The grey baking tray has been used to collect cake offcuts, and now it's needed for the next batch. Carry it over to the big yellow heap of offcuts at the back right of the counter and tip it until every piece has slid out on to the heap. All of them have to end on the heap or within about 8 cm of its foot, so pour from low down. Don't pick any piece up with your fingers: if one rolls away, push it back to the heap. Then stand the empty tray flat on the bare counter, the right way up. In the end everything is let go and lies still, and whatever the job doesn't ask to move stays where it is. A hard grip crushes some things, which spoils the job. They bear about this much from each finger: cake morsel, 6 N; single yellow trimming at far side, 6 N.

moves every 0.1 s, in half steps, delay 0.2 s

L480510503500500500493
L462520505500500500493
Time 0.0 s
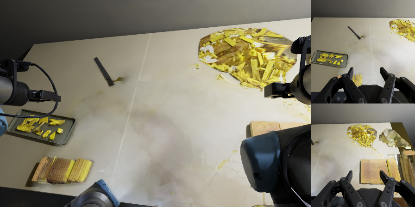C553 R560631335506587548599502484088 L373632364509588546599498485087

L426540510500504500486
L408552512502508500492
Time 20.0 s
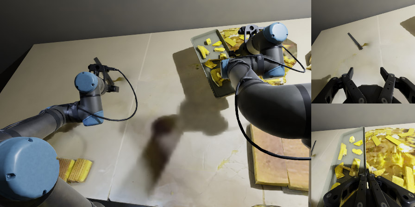C553 R553706453468579553595527517004 L391690420482579559596528493087

R633486554502488485496
R632478550505490478496
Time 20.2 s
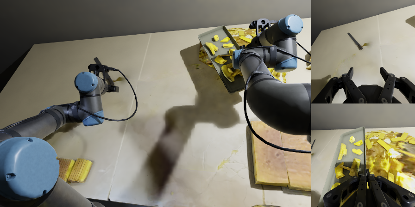C553 R569705460466579551594526522005 L391690420482579559596528493087

R626464543507494469496
R621458540508496465496
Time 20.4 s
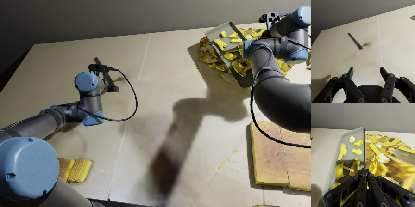C553 R580703465470580551595519526005 L391690420482579559596528493087

R598452531509498461496
R585452527511498460496
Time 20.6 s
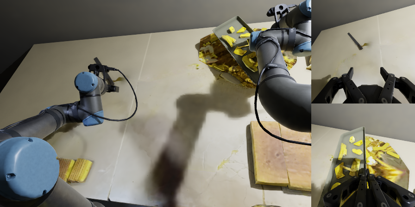C553 R592698469478582553596508528005 L391690420482579559596528493087

R561452522511498460496
R546442530513498460496
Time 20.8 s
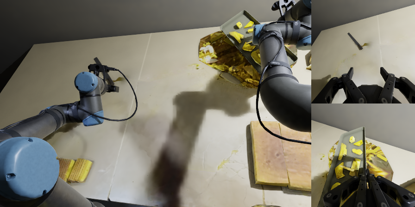C553 R600695471488582556596495528005 L391690420482579559596528493087

R528448536513494460496
R519450545515488459496
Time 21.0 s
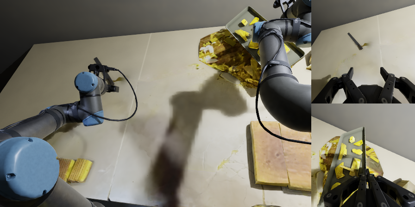C553 R604691473496581558595485529005 L391690420482579559596528493087

R509458551514482464496
R501470553512478466496
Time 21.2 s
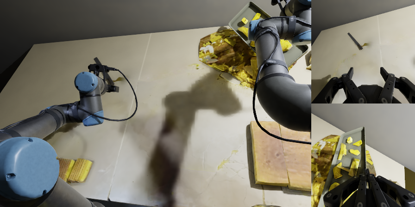C553 R606686477505578562591471529005 L391690420482579559596528493087

R493474555513474470496
R488476552513472470496
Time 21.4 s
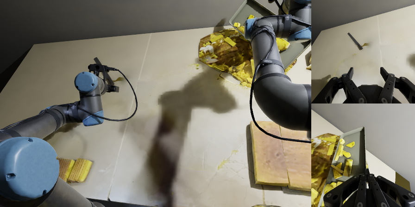C553 R607681483511574567584457534005 L391690420482579559596528493087

R483480549514472472496
R480484546514470474496
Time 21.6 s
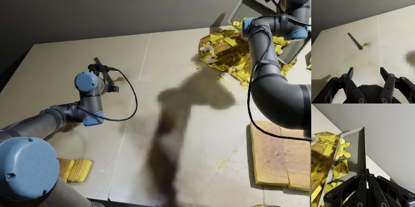C553 R606678488511569571576448539005 L391690420482579559596528493087

R478490543517468475496
R475492539517468475496
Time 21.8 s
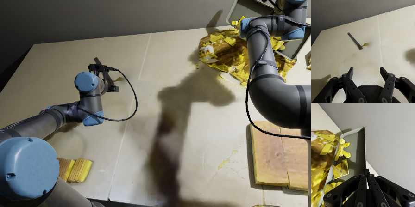C553 R604676492511565575567439543005 L391690420482579559596528493087

R475498533519470477496
R472498529519470479496
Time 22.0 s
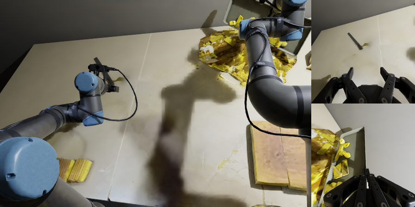C553 R602675496507560580557432546005 L391690420482579559596528493087

R471504524522468480496
R474506519522470480496
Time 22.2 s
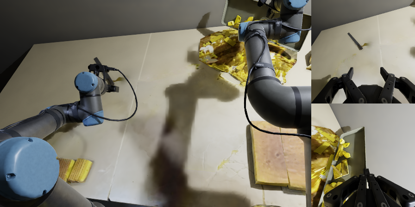C553 R599674499503554584547425546005 L391690420482579559596528493087

R476504510524470480496
R476508504524472480496
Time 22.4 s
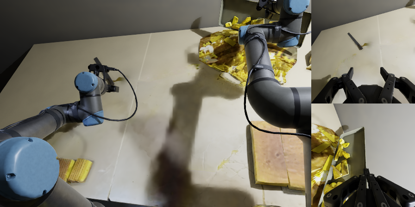C553 R597673501498547588538419545004 L391690420482579559596528493087

R476506496526474481496
R477504489528478481496
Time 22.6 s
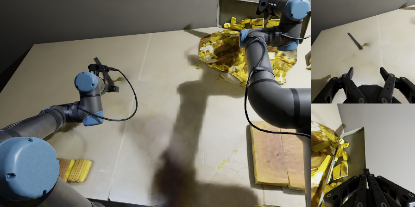C553 R594673501492541591528413541004 L391690420482579559596528493087

R478504477533482482496
R477504466535486481496
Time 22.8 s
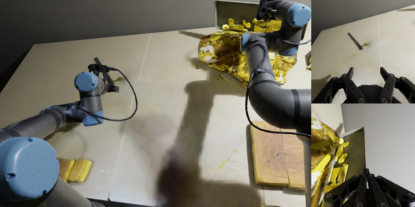C553 R592673500487532594520408534004 L391690420482579559596528493087

R476504454536494481496
R475500448536498481496
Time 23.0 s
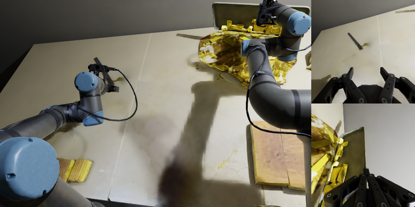C553 R589672498484522596513404524004 L391690420482579559596528493087

R475490447538500480496
R473478447538500480496
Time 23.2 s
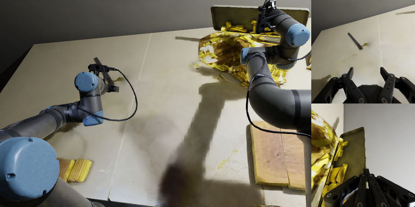C553 R587673493485512598507401513004 L391690420482579559596528493087

R476484454533500484496
R480498460527500485496
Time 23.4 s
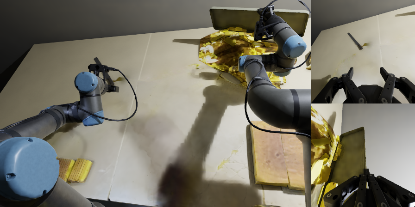C553 R585671488485500599500400500004 L391690420482579559596528493087

R490504478517500492496
R496508491505500497496
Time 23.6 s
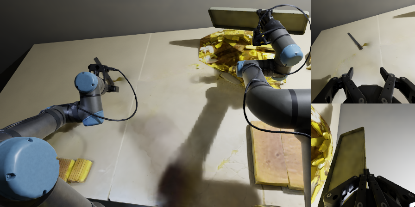C553 R583669484485491598496401490004 L391690420482579559596528493087

R500508502
R500506502
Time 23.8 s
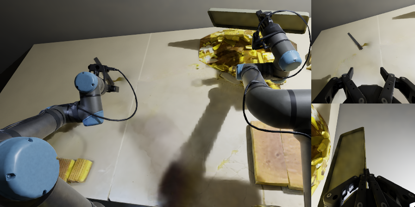C553 R582670483484488598494401487004 L391690420482579559596528493087

hold
hold
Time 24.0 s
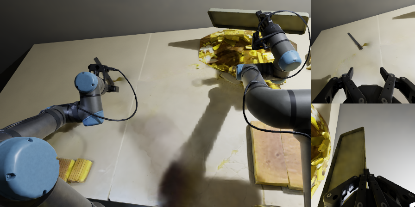C553 R582670483484489598494401488004 L391690420482579559596528493087

hold
hold
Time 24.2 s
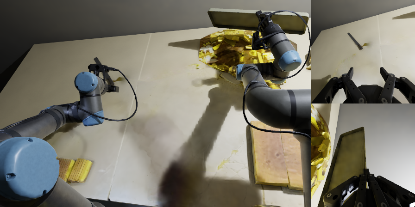C553 R582670483484489598494401488004 L391690420482579559596528493087

hold
hold
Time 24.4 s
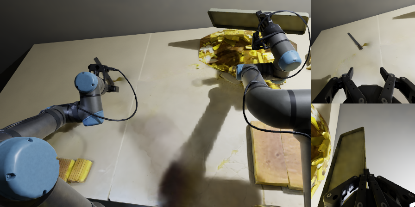C553 R582670483484489598494401488004 L391690420482579559596528493087

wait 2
R495484497494502501496
R490468494491504504496
R466440479480508511496
R445426468475512514496
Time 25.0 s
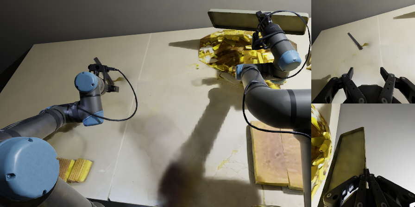C553 R582669483486492599495400491004 L391690420482579559596528493087

R416438451467516518496
R404458443466520521496
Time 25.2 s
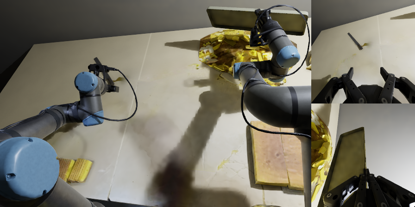C553 R579665481488497599498400497004 L391690420482579559596528493087

R396484439465522525496
R401494440467524525496
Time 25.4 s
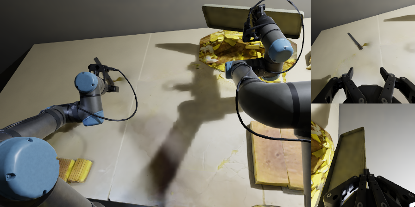C553 R571660477494507600504400508004 L391690420482579559596528493087

R406508443469526526496
R406512445469526526496
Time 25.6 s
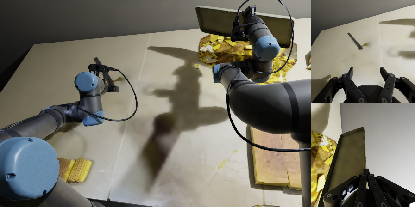C553 R559660470501521598515403521004 L391690420482579559596528493087

R410518446470526528496
R413520447472526528496
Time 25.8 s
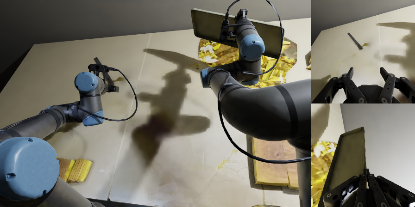C553 R551661465507532595526408529004 L391690420482579559596528493087

R417524448474528529496
R418526450477528530496
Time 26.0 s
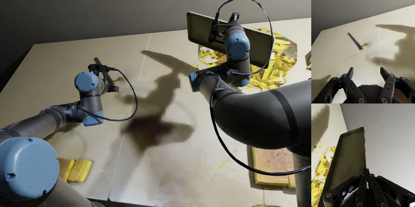C553 R542664460512542590536414535004 L391690420482579559596528493087

R420530450477528532496
R420532452479530532496
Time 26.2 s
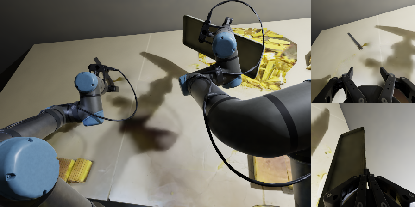C553 R535666456516550585547421538004 L391690420482579559596528493087

R422534451479530532496
R420534452481530533496
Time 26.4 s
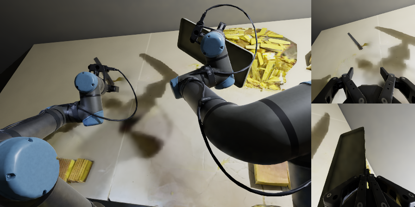C553 R527670451518558580559429539004 L391690420482579559596528493087

R423536453484528535496
R421538454486528536496
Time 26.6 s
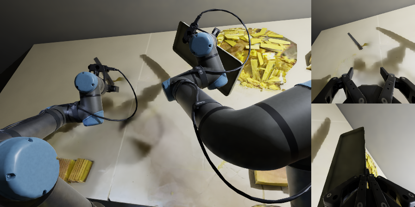C553 R520673447519565574569438537004 L391690420482579559596528493087

R423544453486528536496
R421544454487528538496
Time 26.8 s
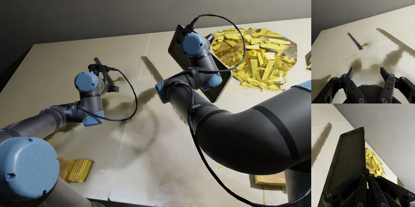C553 R515676444518569570577446534004 L391690420482579559596528493087

R421548454489528538496
R421550454491528539496
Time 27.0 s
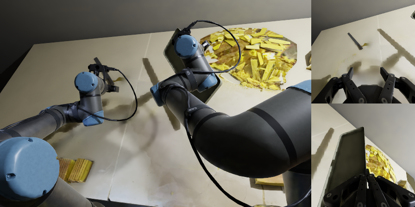C553 R506682439515575564587459527004 L391690420482579559596528493087

R420556452494526541496
R421558454494526543496
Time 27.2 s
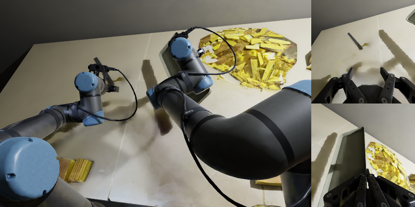C553 R500685435512578561592469522004 L391690420482579559596528493087

R419564454496524542496
R419572454496524542496
